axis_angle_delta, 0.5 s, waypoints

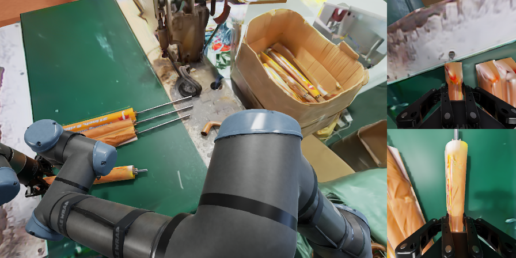R 430 327 355, 0 8 -100, -100 0 0, 35. L 430 451 355, -1 -9 -100, 100 -1 -1, 35. Camera 156 1 1080, 50 -8 -86, -15 -99 0

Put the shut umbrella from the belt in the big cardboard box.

right position: 0.0 -0.1 0.1; rotation: -0.32 -0.92 -0.22 0.4; gripper: 0.0
left position: 0.1 0.1 0.3; rotation: 0.72 -0.65 -0.26 0.5; gripper: 5.8
